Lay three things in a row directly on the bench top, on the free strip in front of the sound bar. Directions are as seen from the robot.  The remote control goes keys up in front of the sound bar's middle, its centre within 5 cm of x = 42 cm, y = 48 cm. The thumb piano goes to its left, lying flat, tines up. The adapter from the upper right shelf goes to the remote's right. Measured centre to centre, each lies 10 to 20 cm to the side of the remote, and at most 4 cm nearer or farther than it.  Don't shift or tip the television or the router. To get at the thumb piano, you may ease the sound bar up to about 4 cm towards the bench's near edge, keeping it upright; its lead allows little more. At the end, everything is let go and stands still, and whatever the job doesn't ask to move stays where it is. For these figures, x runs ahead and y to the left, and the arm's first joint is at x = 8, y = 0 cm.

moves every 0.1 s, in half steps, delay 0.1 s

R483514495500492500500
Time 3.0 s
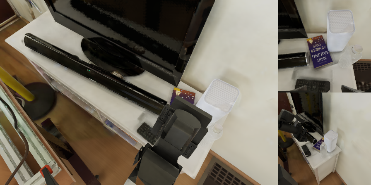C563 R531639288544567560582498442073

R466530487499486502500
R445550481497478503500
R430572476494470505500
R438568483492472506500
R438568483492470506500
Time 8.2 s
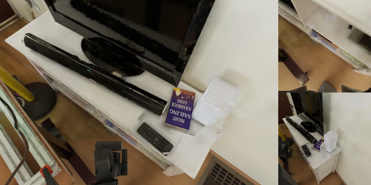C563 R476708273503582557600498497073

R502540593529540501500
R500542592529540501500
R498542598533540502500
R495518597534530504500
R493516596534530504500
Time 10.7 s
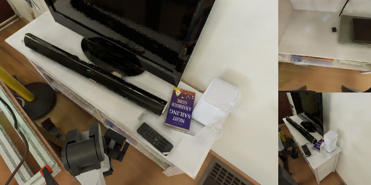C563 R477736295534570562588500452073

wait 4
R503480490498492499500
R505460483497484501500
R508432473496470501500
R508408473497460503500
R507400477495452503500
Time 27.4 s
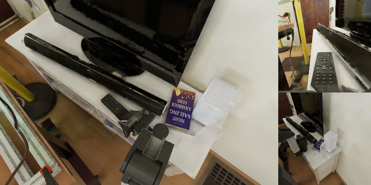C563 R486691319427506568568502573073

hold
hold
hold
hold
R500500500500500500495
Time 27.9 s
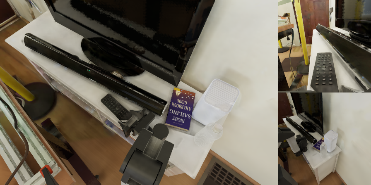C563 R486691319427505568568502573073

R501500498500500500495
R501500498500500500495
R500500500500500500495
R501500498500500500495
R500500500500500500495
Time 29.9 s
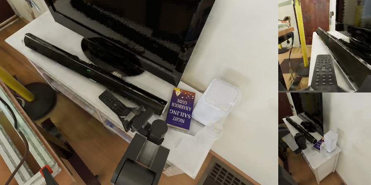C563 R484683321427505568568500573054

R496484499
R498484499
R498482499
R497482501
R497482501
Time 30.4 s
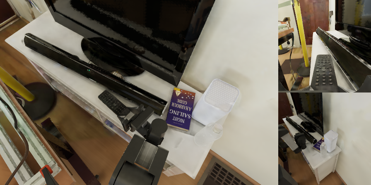C563 R484682321427506568569502573054

R497486501
R498494499
hold
hold
hold
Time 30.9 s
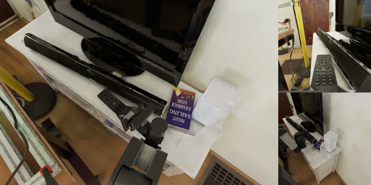C563 R484680321427506568568502573054

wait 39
R499500502500500500514
hold
R500500500500500500496
R500502500499500502495
R500502500497500501495
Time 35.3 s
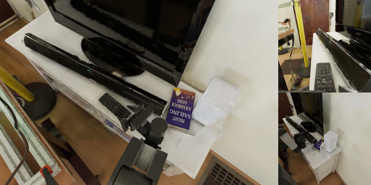C563 R484680321427505568568501573057

hold
R499504497497500501495
R498504499
R498504499
R498504499
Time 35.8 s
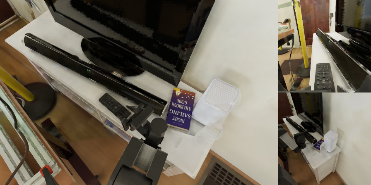C563 R484680321427505568568501573055

R498504499
R500504500
R501504498
R501504498
R501504498
R501504498
R500504500
R500504500
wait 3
R500502500497500501518
R500502500500500500518
R500502500500500500509
hold
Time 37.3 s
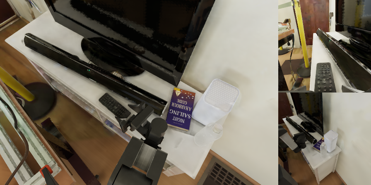C563 R483680321427505568568502573074

hold
hold
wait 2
R501504503502498501500
R503512503503496503500
R505518504505494504500
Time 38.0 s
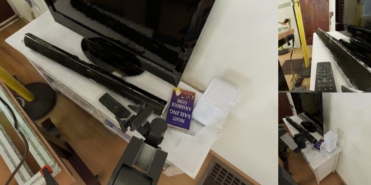C563 R483682320427506568568504573073

R508514509512494502500
R508506509515492498500
R505500510518494495500
R506496508516494495500
R506494506514496494500
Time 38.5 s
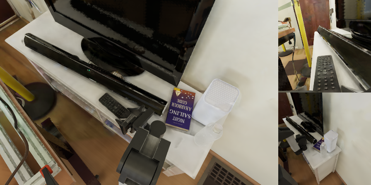C563 R483689321426504567567508574073

R506494506514496494500
R506496506514496494500
R507500504512496495500
R507502504512496495500
R507496504512496495500
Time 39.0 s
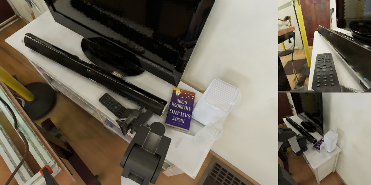C563 R483692321426503567567507574073

R507494504510496495500
R508494502508498496500
R508494502505498497500
R508494502505498497500
R508494502505498497500
R506494502505498497500
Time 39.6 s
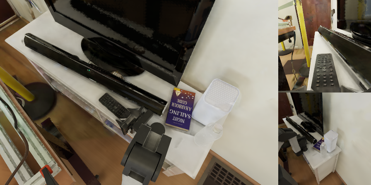C563 R483692321425502566566504575073

R506496500
R504498499
hold
hold
hold
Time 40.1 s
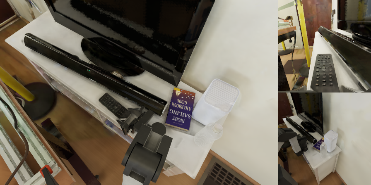C563 R483691321424502566566504575073

hold
hold
hold
hold
hold
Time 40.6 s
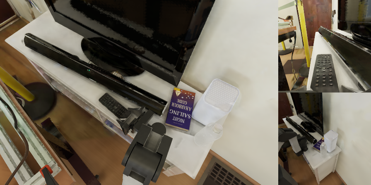C563 R484691321424502565565502576073

hold
R499500502500500500460
R500500500500500500460
R500500500500500500460
R500500500500500500460
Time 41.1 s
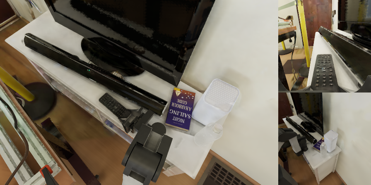C563 R484691321424502565565502576053

R500500500500500500460
R500500500500500500460
R500482500
R498466499499500497490
R497452497497500497490
R494440494
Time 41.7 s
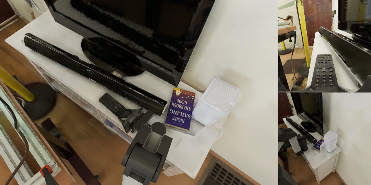C563 R484690321424502565565502576053

R490444486495500496490
R484458478490502497490
R463476457485502495490
R445484441483504495490
R443492442485502495490
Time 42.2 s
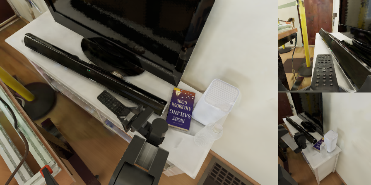C563 R482681319425505566566499575053

R437498440485504493490
R437500440484506491490
R435500433485508489490
R434508437482512484490
R438524438479520481490
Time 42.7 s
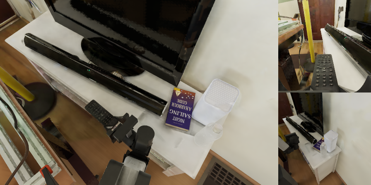C563 R470679307426514565566501575053

R453534450478522483490
R469550459474528481490
R482560471472536481490
R490570480471544480490
R497572484470550482490
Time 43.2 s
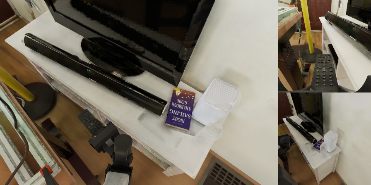C563 R459685299435530570573500569053

R515572498473556485490
R526574510477560486490
R536570520482562490490
R538558527490564493490
R539544537497564495490
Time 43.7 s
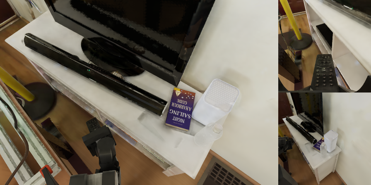C563 R458703297458551575588503547053

R537532547503564497490
R538524558511562499490
R537520562515562500490
R536524558514562502490
R534526551514562502490
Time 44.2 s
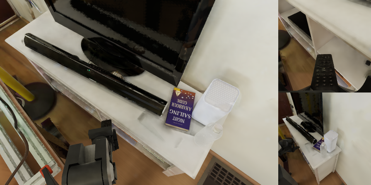C563 R465717301487559580599499516053

R533528548516562503490
R535530542516562503490
R535532536518562502490
R535532534518562502490
R533534529521562500490
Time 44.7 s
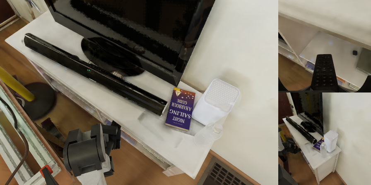C563 R471730308518558580598497480053

R532534525521560500490
R531536516521560498490
R531536510520558496490
R524522503516546497490
R523522495513542493490
